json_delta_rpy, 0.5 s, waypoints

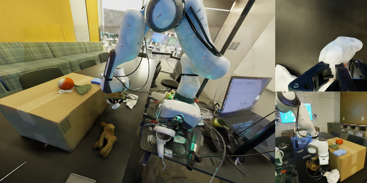R 480 23 88, 3 -1 -100, 94 35 2, 9. Camera 198 563 625, 17 -84 -52, -95 -28 15

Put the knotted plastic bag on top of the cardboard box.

{"arm": {"position": {"x": -15.3, "y": 3.0, "z": 21.2}, "rotation": {"roll": 0.5, "pitch": 1.5, "yaw": -0.5}, "grip": 0.00}}
